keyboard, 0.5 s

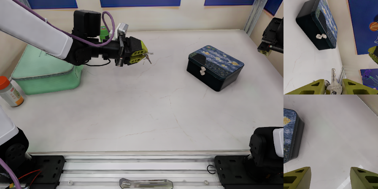R 354 268 372, 37 86 35, 72 -3 -70, 39. L -1 317 475, 94 26 20, 30 -93 -23, 16. Camera 477, -2 74 67, 100 3 0

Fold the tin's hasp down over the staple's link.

R> d46 r6 k4 q3 j4 L> d119 r8 w12 i20 e4 j12 x16
